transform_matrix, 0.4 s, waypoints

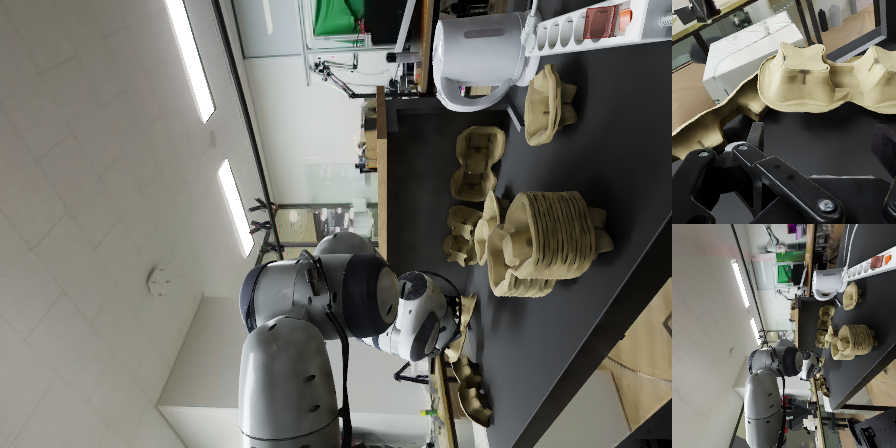R 568 379 110, 24 90 -36, 86 -37 -34, 81. Camera -30 -588 298, 73 68 11, 7 9 -99
matrix: 0.443 0.863 0.242 0.568 0.228 -0.369 0.901 0.379 0.867 -0.344 -0.361 0.110; gripper: 0.081

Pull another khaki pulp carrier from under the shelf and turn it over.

matrix: 0.428 0.868 0.250 0.568 0.223 -0.370 0.902 0.383 0.876 -0.330 -0.352 0.121; gripper: 0.082
